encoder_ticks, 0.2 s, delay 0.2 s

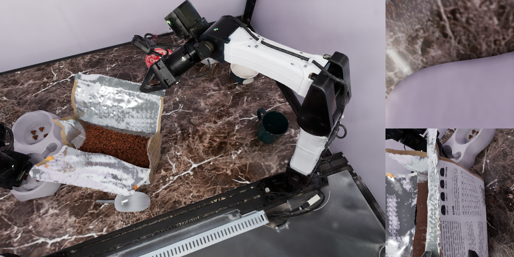R joints 36 105 96 -42 -47 9, 321 -47 260, -4 85 -52, 65 -38 -66, 31. L joints -5 98 55 -46 -4 -61, 284 390 23, 2 7 -100, 84 -55 -2, 28. Camera -72 -34 790, 41 -15 -90, -32 -95 1
2452,3237,3141,1574,1508,2146,31,1996,3163,2678,1529,1998,1351,28

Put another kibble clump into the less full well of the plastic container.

2452,3237,3141,1574,1508,2146,31,1989,3150,2687,1510,1996,1347,28
